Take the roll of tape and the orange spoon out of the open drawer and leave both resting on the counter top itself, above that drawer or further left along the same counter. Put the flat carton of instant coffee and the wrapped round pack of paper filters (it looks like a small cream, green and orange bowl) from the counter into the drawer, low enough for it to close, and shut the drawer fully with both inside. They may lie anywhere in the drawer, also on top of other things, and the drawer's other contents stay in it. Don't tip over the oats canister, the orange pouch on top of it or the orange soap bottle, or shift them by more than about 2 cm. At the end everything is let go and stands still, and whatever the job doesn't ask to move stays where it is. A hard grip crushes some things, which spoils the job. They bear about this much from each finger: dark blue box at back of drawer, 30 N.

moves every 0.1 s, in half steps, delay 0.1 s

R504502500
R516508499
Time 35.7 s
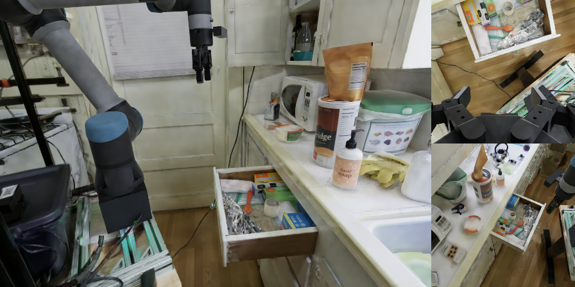C522 R489517442501600500475500403085

R534518500500498498500
R552530499502496496500
R568542498502496494500
R580554495502496494500
R590566494502494494500
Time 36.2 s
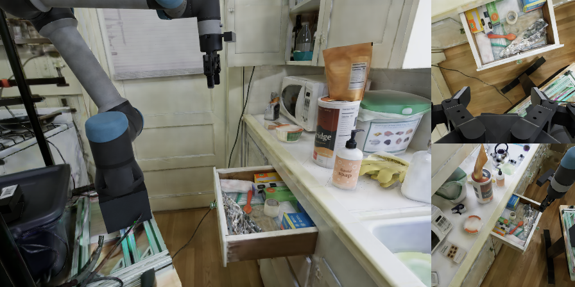C522 R501523442505600501478502403085

R598578492502492494500
R604590490502492494500
R605600486502492492500
R603610482502492492500
R597618480501492490500
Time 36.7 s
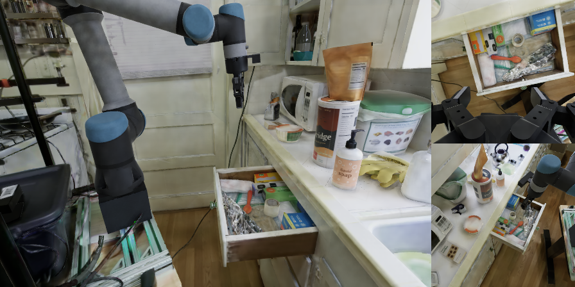C522 R525543439513599503484505401085

R593626476501492490500
R584630473501490488500
R574634471501490490500
R562636470499490490500
R552636469499490490500
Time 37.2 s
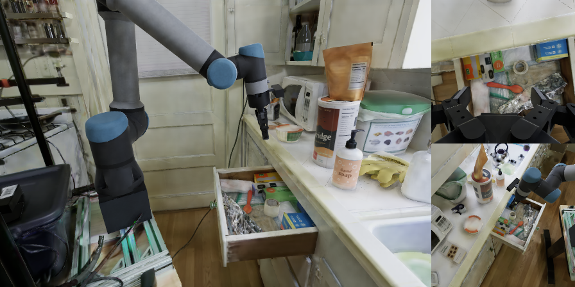C522 R545571433522597505492507401085

R540634467497490488500
R528630468499490488500
R516626469497492488500
R506620472497492490500
R496610474497492490500
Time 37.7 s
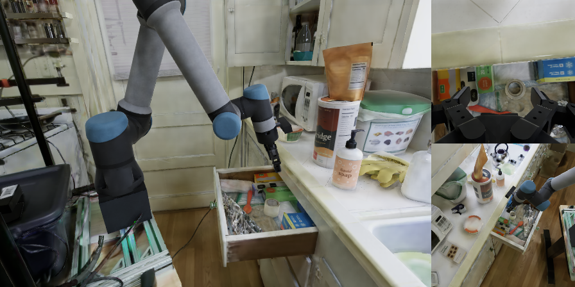C522 R553599426532595504500505400085

R489602477497492490500
R483590477497492490500
R479582481496494492500
R477570483496494494500
R475560487498494494500
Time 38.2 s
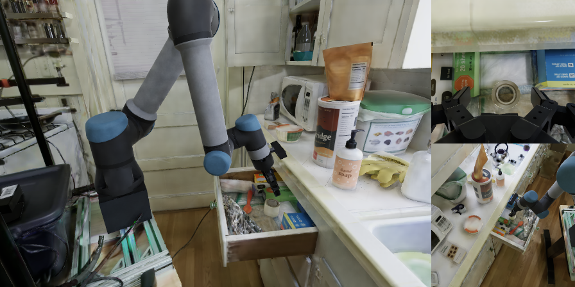C522 R551619421539592504506502400085

R477548487498494496500
R477540491
R482528495498498498500
R486520497
R492510498
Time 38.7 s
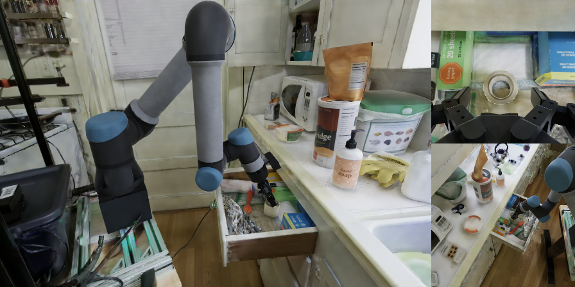C522 R547626419543590504509500400085

R494506500
R494504500
R494504500
R494502500
hold
hold
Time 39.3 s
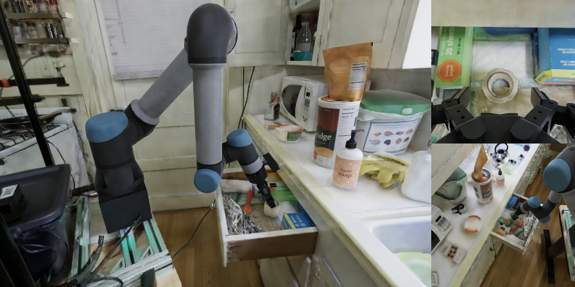C522 R547627419542591504509500400085

hold
R504506500500500500491
R506512502500500500491
R508516502500500500492
R506514502
R508512502
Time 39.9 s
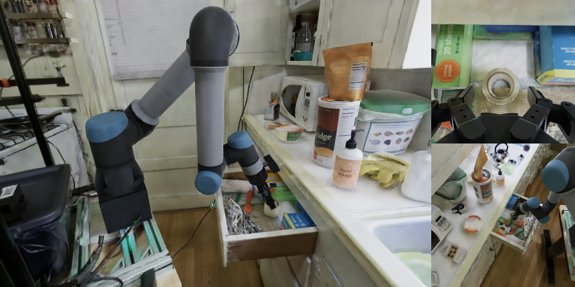C522 R548629419542591504509500400076

R506510502
R506510502
R506510500
R506510500
R506508500
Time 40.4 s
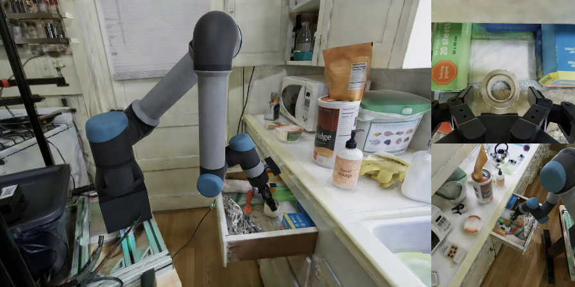C522 R549631420542591504509500400076

R504506502
R506506502
R504506502
R504506500
R504506500
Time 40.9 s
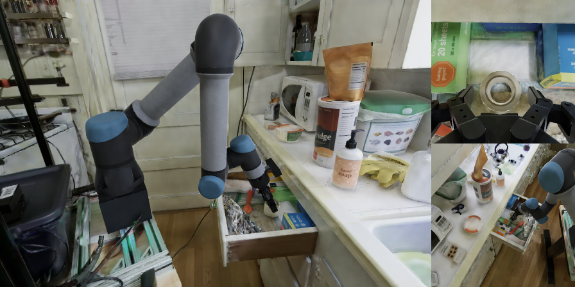C522 R549633420542591504509500400076

R504506500
R504506502
R504504502
R504504502
R504506500
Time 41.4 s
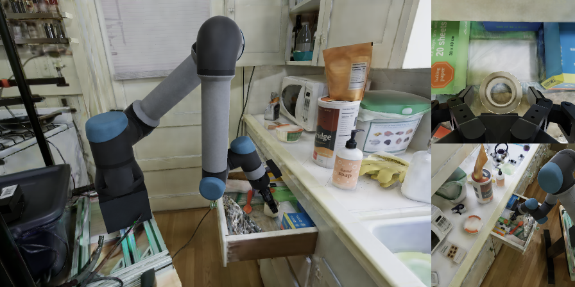C522 R550633420542591504509500400076

R504506500
R504506500
R504502500
hold
hold
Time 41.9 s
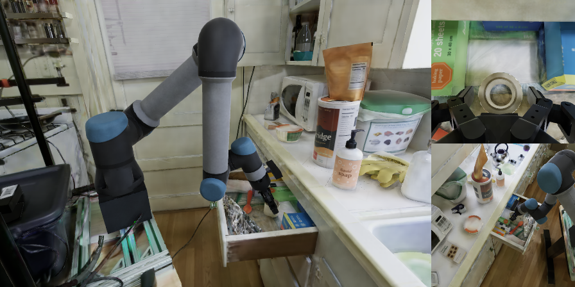C522 R550634420542591504509500400076

hold
R500500500500500500460
R500500500500500500460
R500500500500500500460
R500500500500500500460
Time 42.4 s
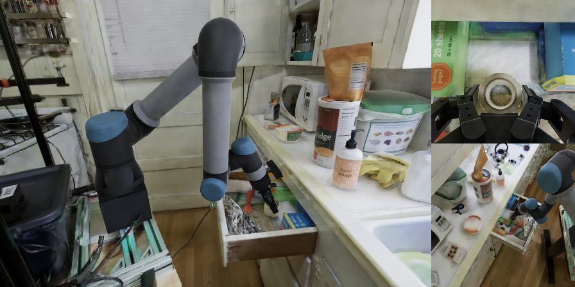C522 R551634420542591504509500400054

R500500500500500500460
R500500500500500500460
R494490500500500500460
R490478501
R486470499
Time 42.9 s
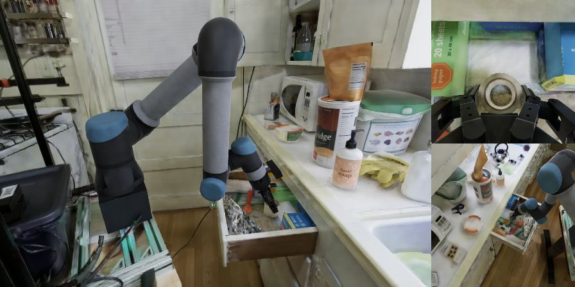C522 R550633420542591504509500400054

R488468499
R486468497
R486466497
R486466497
R488466499
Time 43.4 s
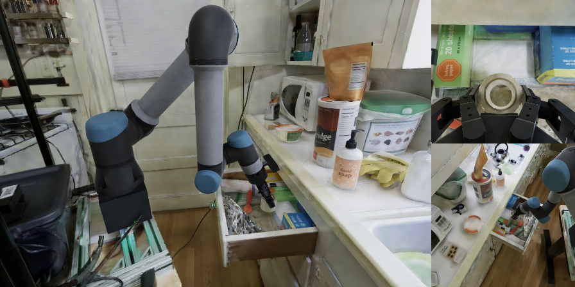C522 R546626420542591504509500400054

R492476498
R490476499
R488474497
R486466497
R488470497
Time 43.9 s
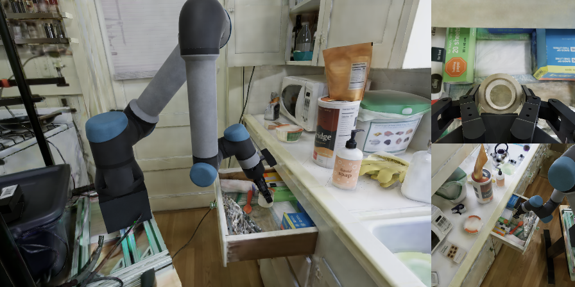C522 R544621419542591504509500400054

R494480498
R498490500
hold
hold
hold
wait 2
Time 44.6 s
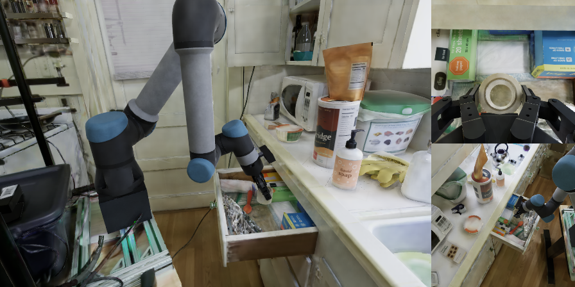C522 R543618419542591504509500400054

hold
R503496510
R515486541500498502490
R527470588
R539448642500498504490
R533426686500498504490
R520400723500496504490
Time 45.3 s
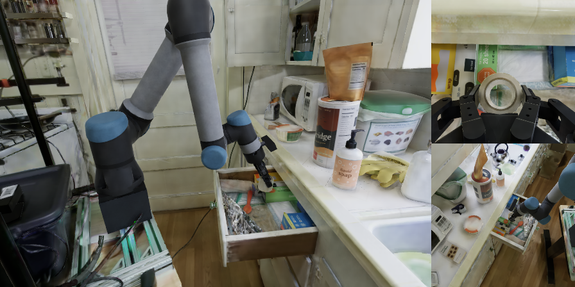C522 R548610442539592504510501401054

R491378749
R460358761498496498490
R429348753498496496490
R406348730500496494490
R397362691502496494490
